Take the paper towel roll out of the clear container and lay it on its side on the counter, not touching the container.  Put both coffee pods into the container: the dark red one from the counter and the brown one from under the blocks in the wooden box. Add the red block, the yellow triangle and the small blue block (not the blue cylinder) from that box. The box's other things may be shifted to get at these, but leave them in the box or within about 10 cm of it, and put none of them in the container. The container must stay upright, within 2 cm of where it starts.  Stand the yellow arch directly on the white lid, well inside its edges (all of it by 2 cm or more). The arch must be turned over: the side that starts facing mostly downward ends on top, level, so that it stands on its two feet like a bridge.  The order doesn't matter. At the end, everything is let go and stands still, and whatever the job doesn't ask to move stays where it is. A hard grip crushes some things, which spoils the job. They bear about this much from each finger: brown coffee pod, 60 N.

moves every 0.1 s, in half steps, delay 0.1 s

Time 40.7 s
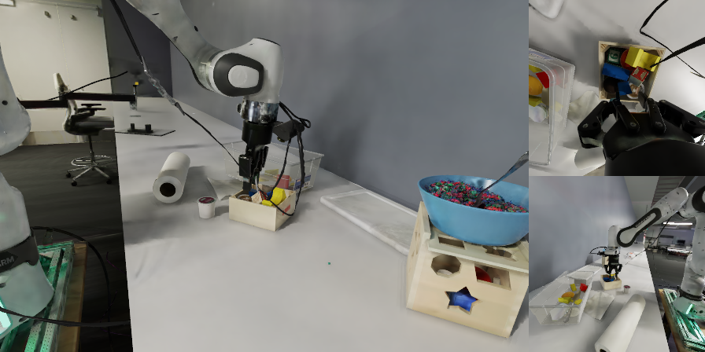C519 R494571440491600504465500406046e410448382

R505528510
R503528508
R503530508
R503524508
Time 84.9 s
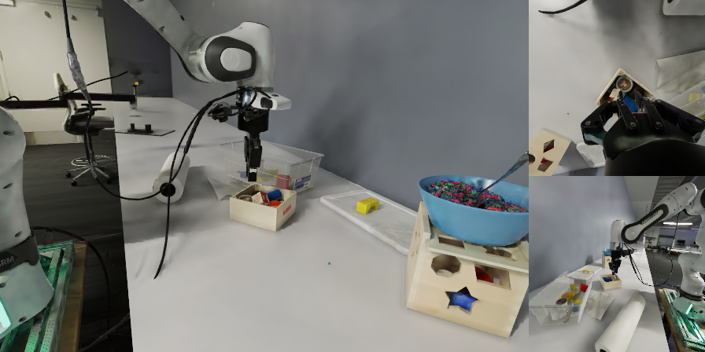C519 R494565437499600499481501598024e404446381

R498582517503500500487
R502560504504500501495
R505538491
R508518485506500500500
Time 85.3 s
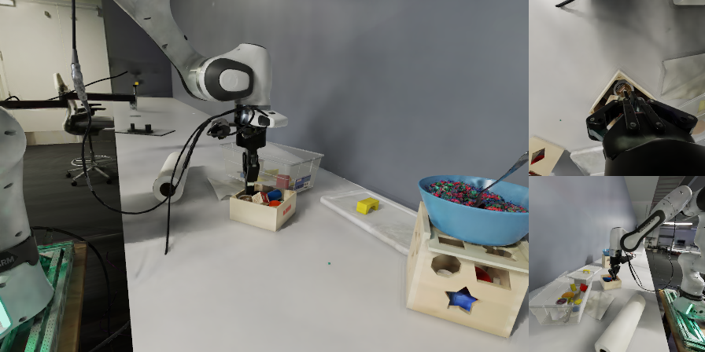C519 R493574437499600497481503598010e407447385

R509506481507500498500
R506500487507500498500
R504500493507500498500
R500498497507498498500
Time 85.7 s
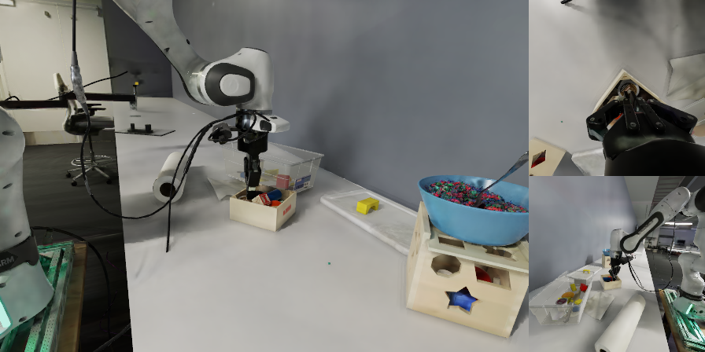C519 R494575434500600497481503598010e407447385

R499498501507498498500
R497498500506498500500
R497498500506498500500
R497496500507500501500
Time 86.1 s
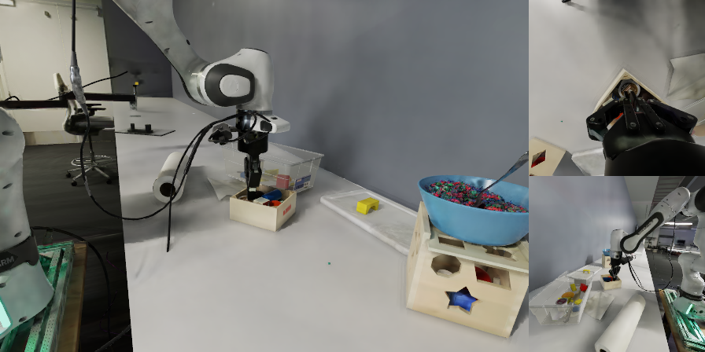C519 R495576434500600497481503598010e407447385

R496496502
R496496502
R496498504
R496500504
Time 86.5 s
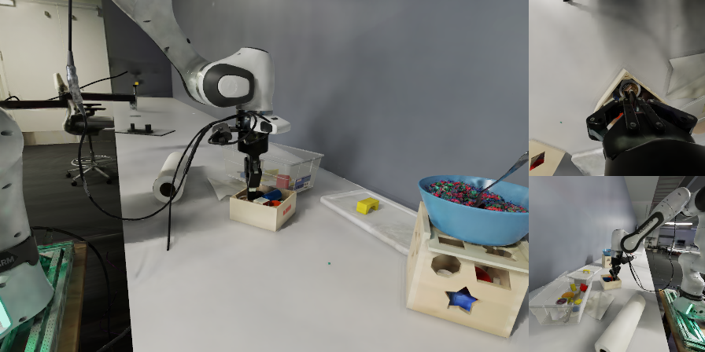C519 R494575434500600500481500598010e407447384

R499500504
hold
hold
hold
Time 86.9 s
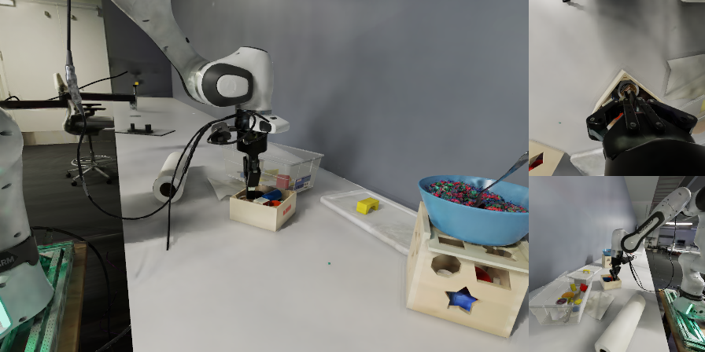C519 R494575434500600500481500598010e407447384

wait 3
R501504501499500499540
R501504501499500499540
R500506500499500499540
R501508499499500499535
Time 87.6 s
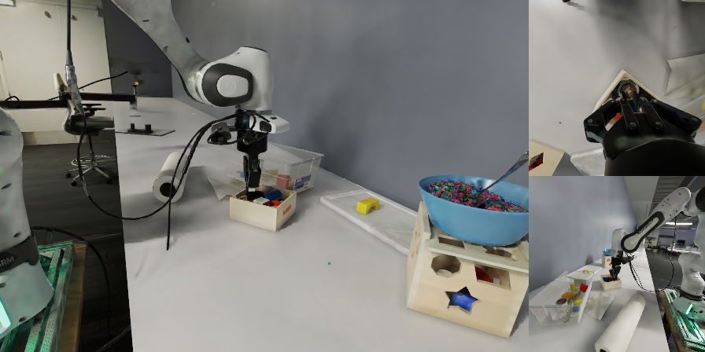C519 R494575435500600500481499598030e407447384

R501508499499500499526
R501510499499500499518
R501516499499500499510
R501524499
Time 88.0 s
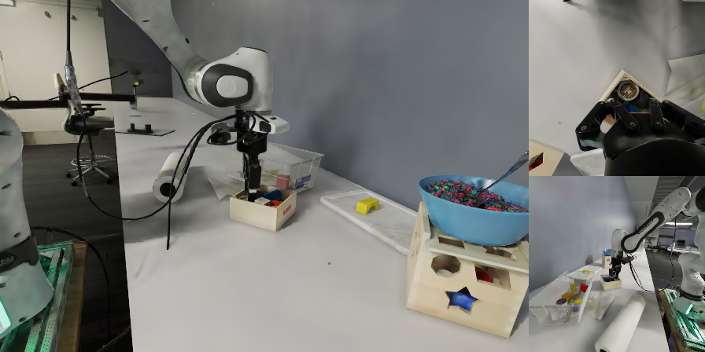C519 R494575435500600501481499598057e407447384

R501530499
R503534500
R503528500
R503522497
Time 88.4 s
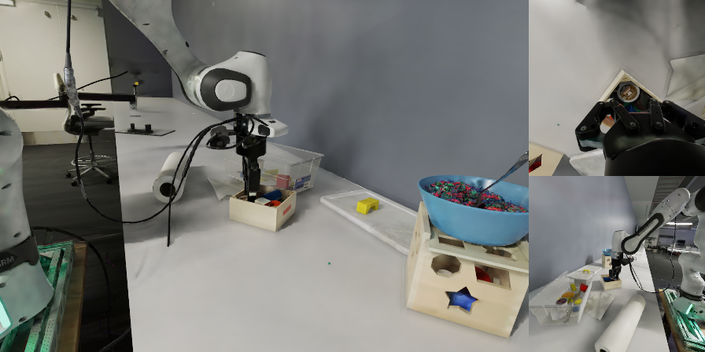C519 R494578435500600501481500598057e407447385

R504516498
R504510498
R503510500
R503510500
R503508500
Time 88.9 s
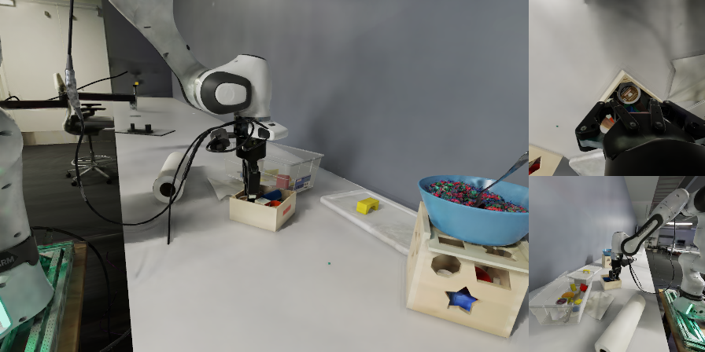C519 R494579435500600500481500598057e408448386

R503506500
R503504500
hold
hold
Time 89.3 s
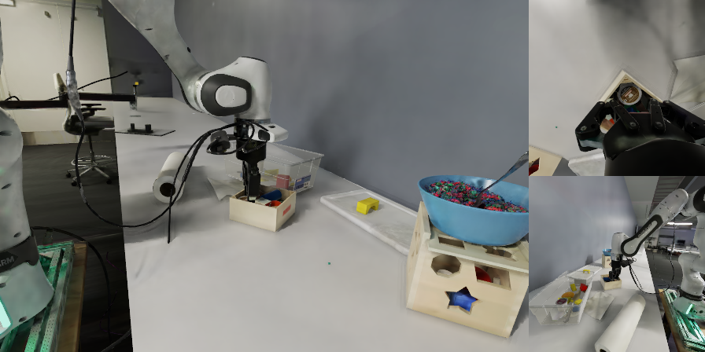C519 R494580434500600500481500598057e408448386

hold
R501498501500500500460
R501498501500500500460
R501498501500500500460
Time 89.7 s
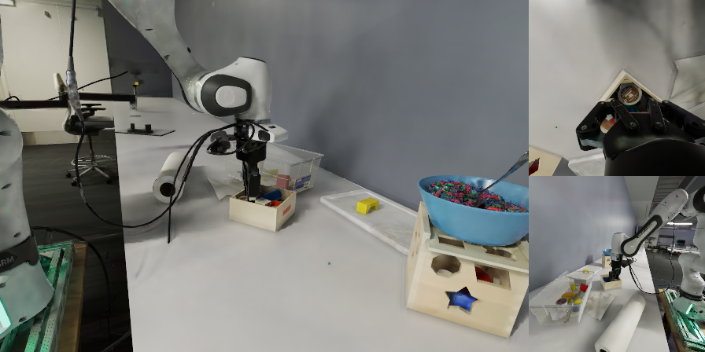C519 R494580434500600500481500598049e408448386

R500498500499500501460
R501498501499500501460
R500498500499500501460
hold
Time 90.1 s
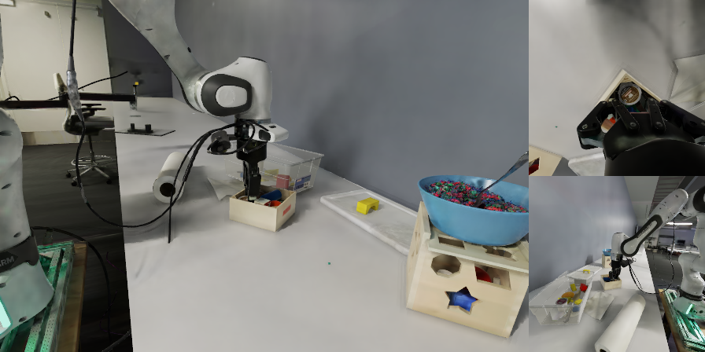C519 R494580435501600500481500598049e409448386

hold
hold
hold
hold
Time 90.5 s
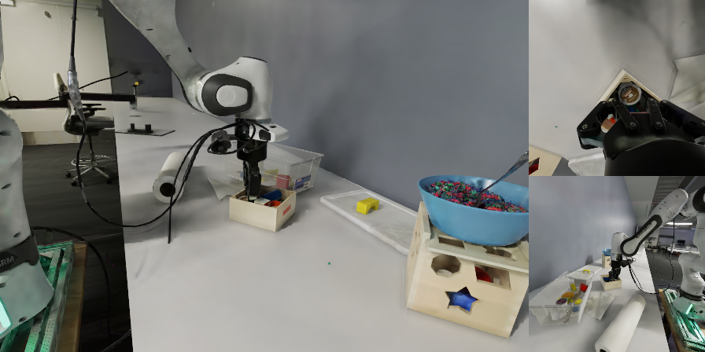C519 R494580434500600500481500598049e409448386

hold
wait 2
R500486500
R500472500
R500448500
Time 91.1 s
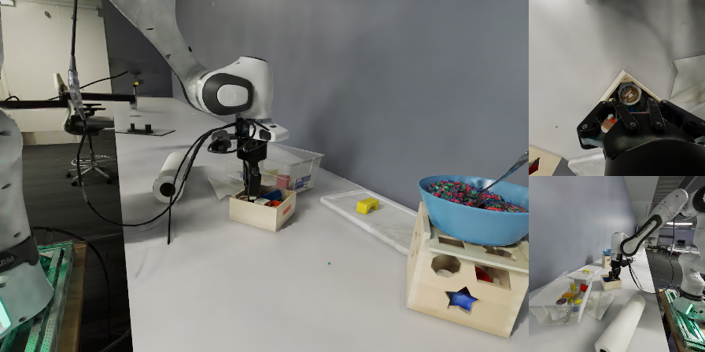C519 R494579435499600499481501598049e408448386

R499428499
R499414499
R497406497
R504400514500504494490
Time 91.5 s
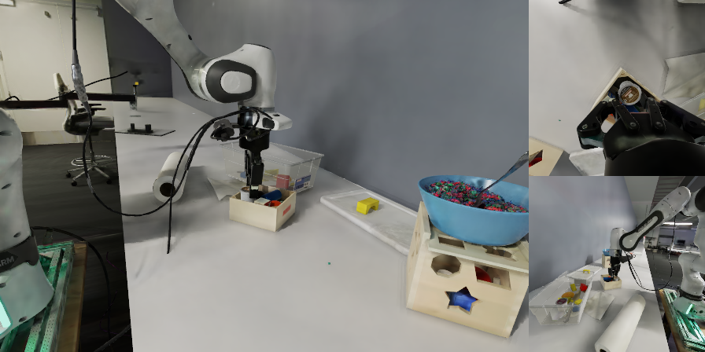C519 R495572436498600500480500598049e407447384

R510396531498506493490
R524390567495508493490
R537388597494508492490
R546406632492510491490
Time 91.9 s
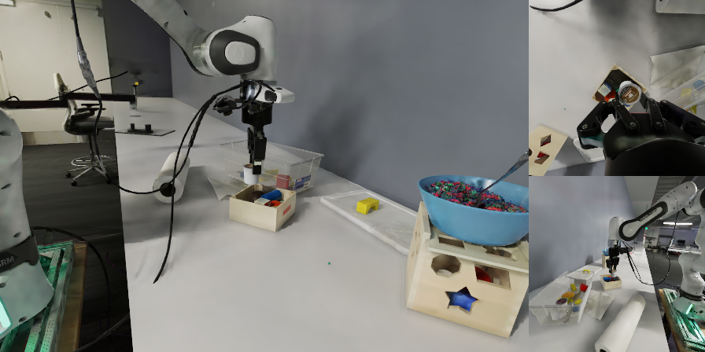C519 R497554444500600501482499598049e404446383

R552430654489510488490
R558462670487512488490
R564484678485512489490
R567506680484514488490
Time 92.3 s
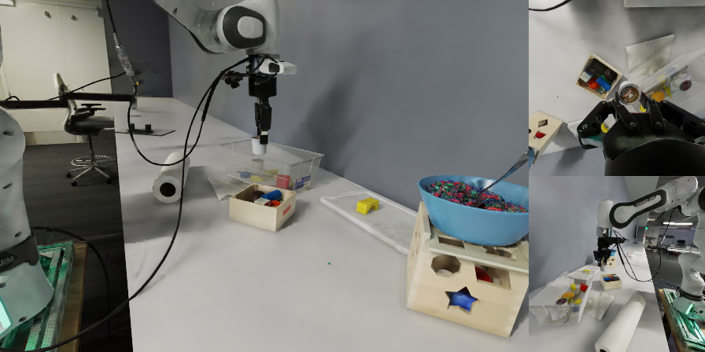C519 R502543467504600499485502599049e409451393

R570520683485514487490
R560564661486514485490
R550600639486514485490
R537626597488512487490
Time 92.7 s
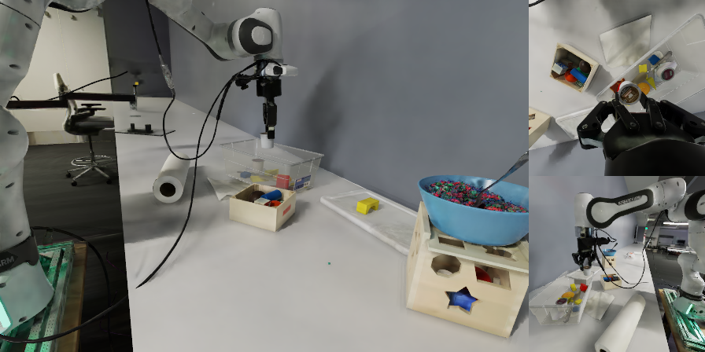C519 R507550491508600494491506599049e418462410

R528632565491510486490
R523614540494508486490
R520592526498506487490
R515558516499504489490
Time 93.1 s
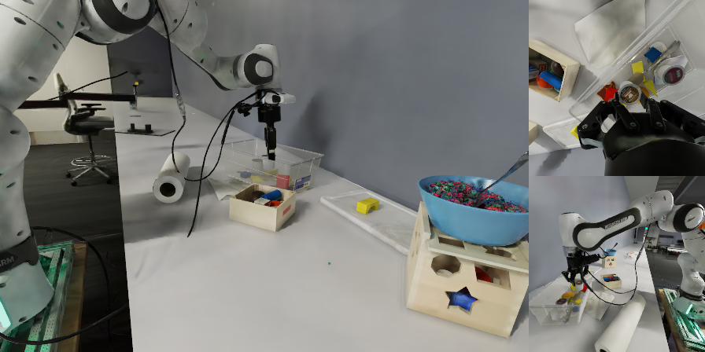C519 R509569498509599490494511599049e422473420

R513536512501502490490
R510514509500502492490
R509500508500502492490
R509494508500502492490
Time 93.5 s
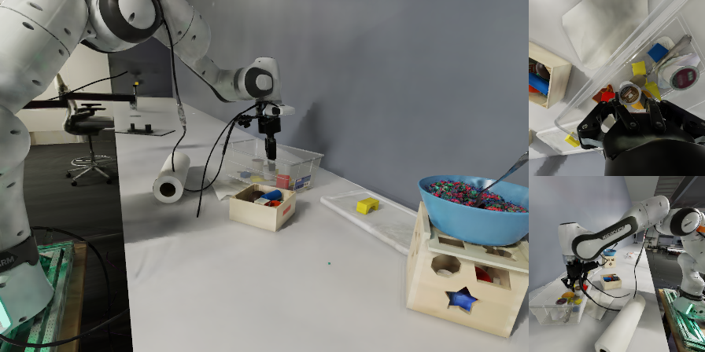C519 R509576498509599489495511599049e424476422

R510494509501502490490
R509494508500502492490
R509494508500502492490
R506496508501500493490
R503498505
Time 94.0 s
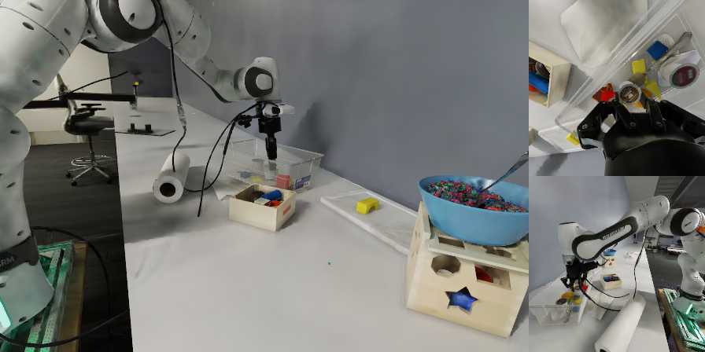C519 R510575499512599489496511599049e423476422

hold
hold
R498502496
R498502496
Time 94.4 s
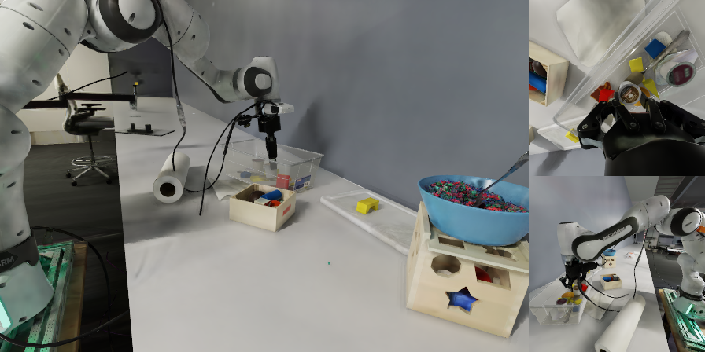C519 R511575500513599490496511599049e423476422

R498502496
R498502496
R498500496
hold
R500496497
